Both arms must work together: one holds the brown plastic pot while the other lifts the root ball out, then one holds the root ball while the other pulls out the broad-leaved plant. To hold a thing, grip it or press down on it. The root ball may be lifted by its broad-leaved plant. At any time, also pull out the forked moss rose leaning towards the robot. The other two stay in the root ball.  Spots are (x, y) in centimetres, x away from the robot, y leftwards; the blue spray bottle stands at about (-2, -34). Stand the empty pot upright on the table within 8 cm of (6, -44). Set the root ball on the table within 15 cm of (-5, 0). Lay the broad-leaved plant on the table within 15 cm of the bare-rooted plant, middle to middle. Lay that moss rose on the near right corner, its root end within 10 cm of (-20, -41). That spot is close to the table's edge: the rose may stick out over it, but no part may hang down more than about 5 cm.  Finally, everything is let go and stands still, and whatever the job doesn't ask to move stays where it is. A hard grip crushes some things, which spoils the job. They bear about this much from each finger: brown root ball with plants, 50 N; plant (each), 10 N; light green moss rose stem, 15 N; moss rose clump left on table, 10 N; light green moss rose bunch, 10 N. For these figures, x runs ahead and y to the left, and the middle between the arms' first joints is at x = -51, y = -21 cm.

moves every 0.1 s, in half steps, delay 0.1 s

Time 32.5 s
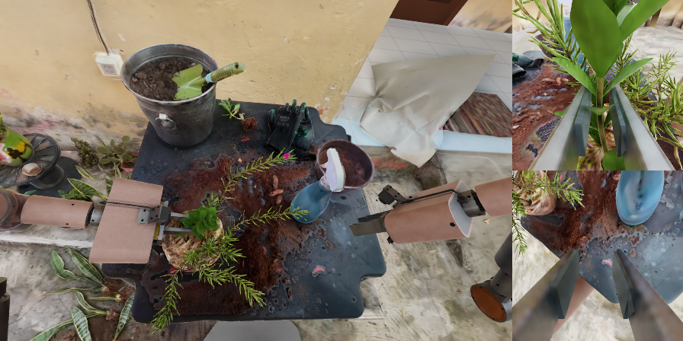C557 R559599281455589508577535553029e625603251 L484611282594534504505499400015e426615203

R376496489516474502500e458476527
R352500478522468501500e450470532
R339508466524466499500e446464534
R338518456527464497500e443458535
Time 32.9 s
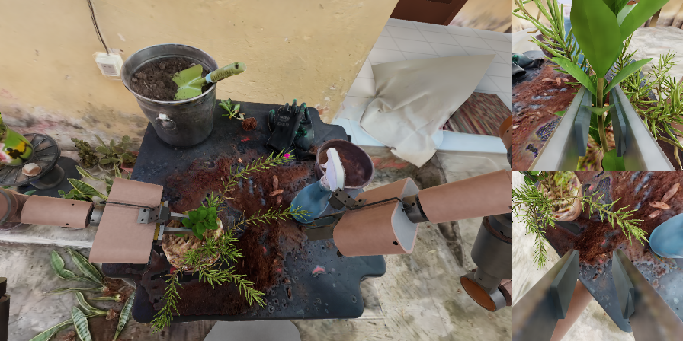C557 R533599278452587510565528570029e617598256 L484611282594534504505499400015e426615203

R347530451529464497500e446456534
R363540447529464495500e448456530
R387544452527468495500e452456526
R412544461523474495500e459460521
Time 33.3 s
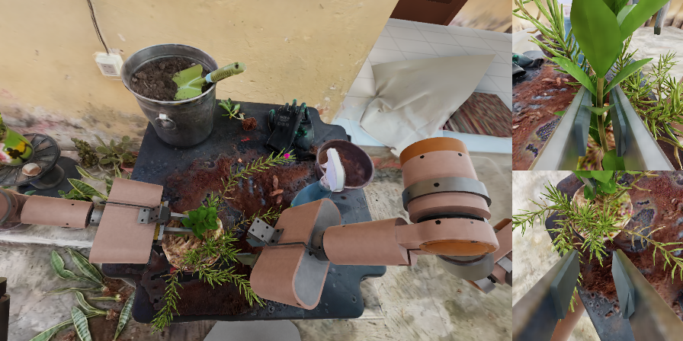C557 R503605268450585514545512588029e607590262 L484611282594534504505499400015e426615203

R439538472519482494500e470468516
R464524483512488497500e481480510
R487510494506494499500e494492503
hold
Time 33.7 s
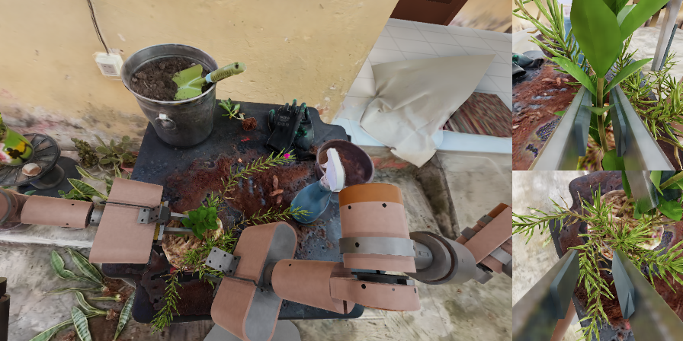C557 R492611262450585518534501594029e601585265 L484611282594534504505499400015e426615203

hold
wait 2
R487524504e496512487
R466570514e492534467
R464586514e491540461
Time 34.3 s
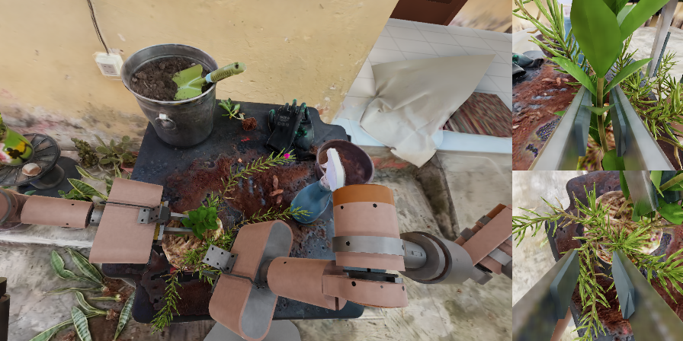C557 R490614265450584519534499594029e601586264 L484611282594534504505499400015e426615203

R482550502e495522477
R496512498
hold
hold
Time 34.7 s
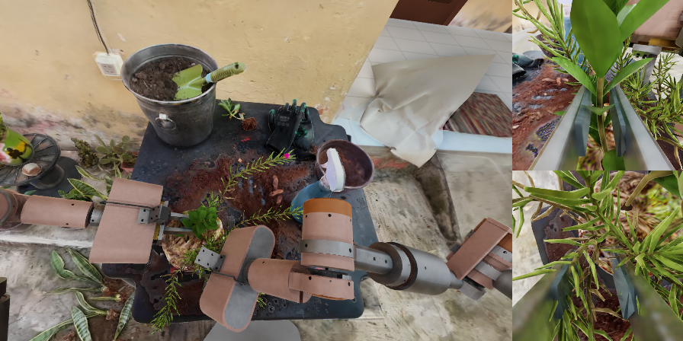C557 R487624265451585519535500594029e600590259 L484611282594534504505499400015e426615203

hold
R498500498
R497500494
R497500494500500500479e491518477
R498500498500500500479e493518477
R499500496498502500494
hold
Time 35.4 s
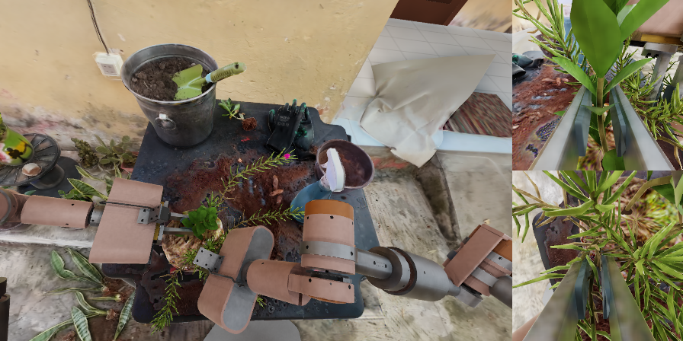C557 R486623265450585519535499594009e599592257 L484611282594534504504499400015e426615203

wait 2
R500496500
R500488500
R500478500e490508487
R500472498e486508484
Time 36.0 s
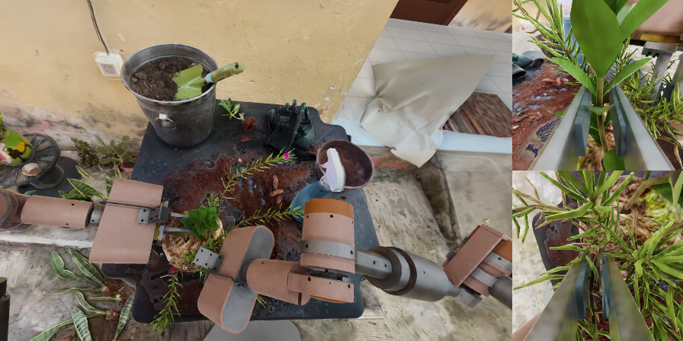C557 R487622266452585519535499594008e598592256 L484611282594534504505499400015e427615203

R496458498
R496448498
R498432500
R496420500
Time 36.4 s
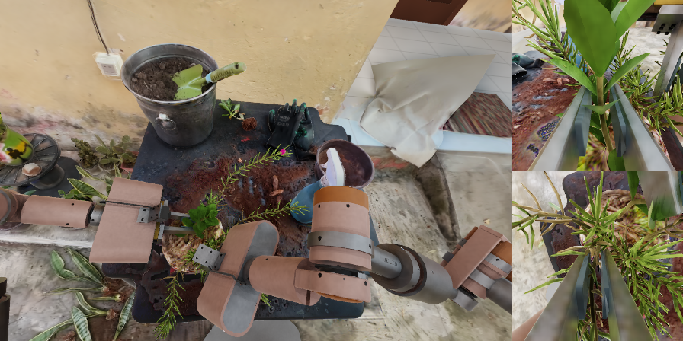C557 R487614265452586518535500594008e595590256 L484611282594534505505499400015e427615203

R496448500
R498482502
hold
hold
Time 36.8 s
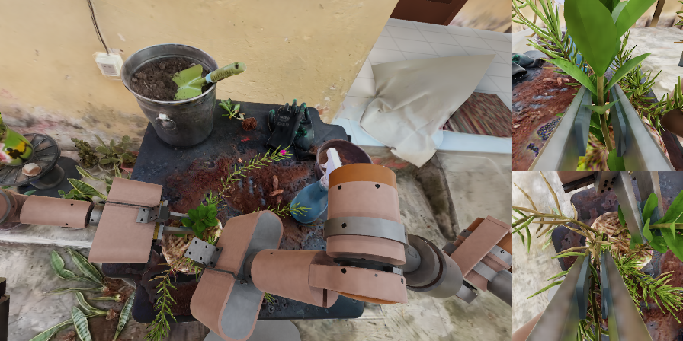C557 R486605265450585519534500594008e592587258 L484611282594534504505499400015e427615203

hold
R504502499498498502500e506508497
R513504492491492505500e518524486
R524508483481486510500e530546471
R539510481474484515500e544564455
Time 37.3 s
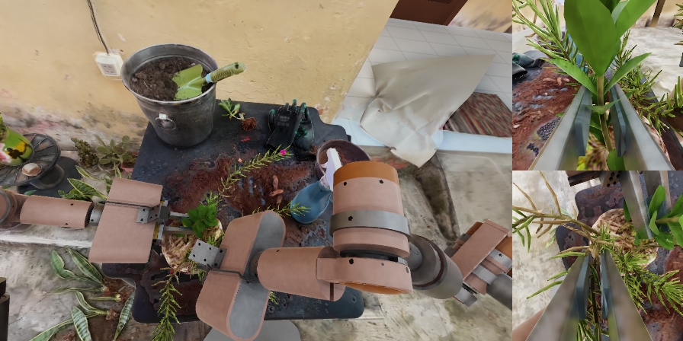C557 R488605263448584513530504595008e594590255 L484611282594534504505499400015e427615203

R553512482473482521500e556576438
R568512486475482527500e566582423
R581516494476486531500e573580412
R592520503480490532500e574572404
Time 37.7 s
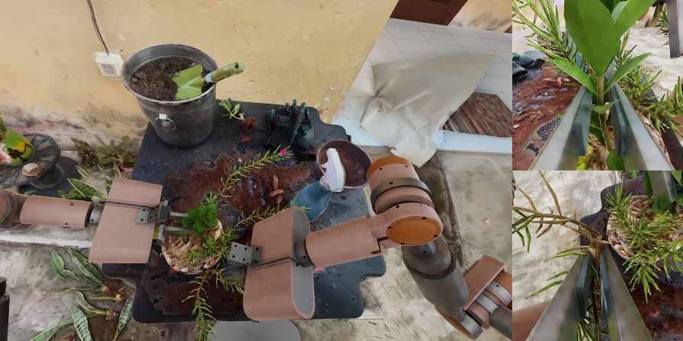C557 R499607259435575490512523596008e605604243 L484611282594534504505499400015e427615203

R600522506486494531500e572562402
R600524508493498527500e568548406
R590524507497502522500e559536416
R572520505498504514500e546524435
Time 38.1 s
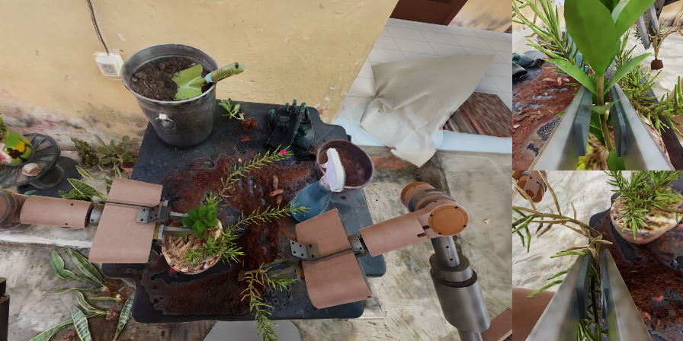C557 R518612260421559481501531595008e619616225 L484611282594534504505499400015e427615203

R546514504499502508500e527512461
R520506502e512504483
R504500500
hold
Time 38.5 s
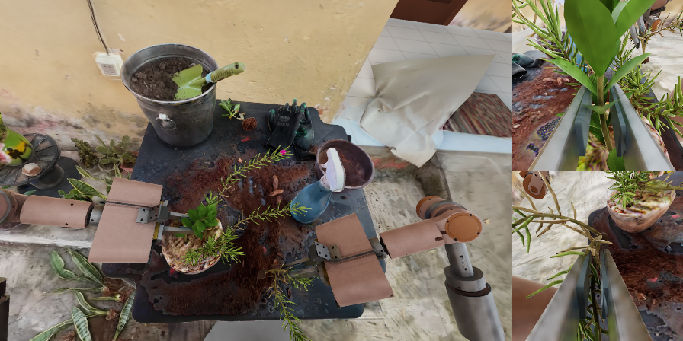C557 R526614261418555482500531595008e625619217 L484611282594534504505499400015e427615203

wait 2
R506504503e506500499
R523516511506498501500e519502496
R544528517514494500500e535504492
R567540526520492498500e554502490
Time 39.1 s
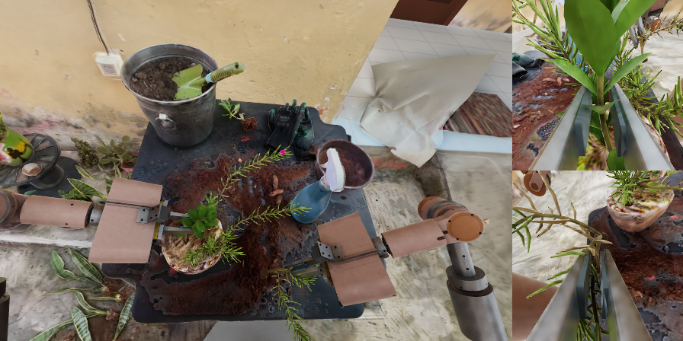C557 R529615262418555483498527596008e627619216 L484611282594534504505499400015e427615203

R585548533524490499500e566502486
R598552536527490497500e575500483
R607552535529490497500e581496482
R611548532529488495500e583492480
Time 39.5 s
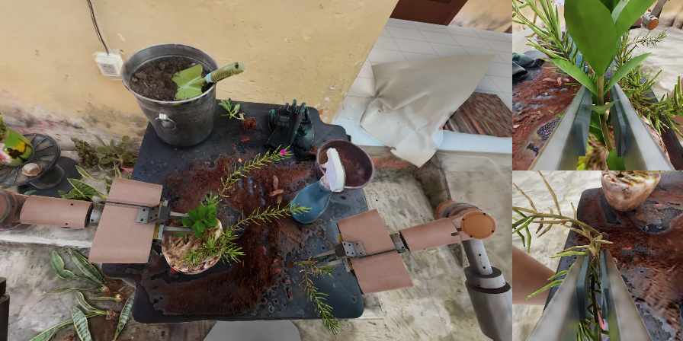C557 R546625268420558487489508599008e640619214 L484611282594534504505499400015e427615203

R609544527529488495500e577488481
R602536525527488495500e571488480
R586528519521490494500e560486483
R567518514517492496500e546488487
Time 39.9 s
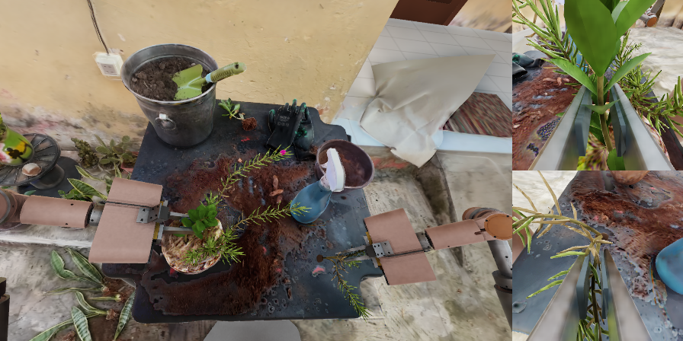C557 R566633273423563491479488597008e654617210 L484611282594534504505499400015e427615203

R541510509510496497500e527492491
R518504504e511496495
R504502502
hold
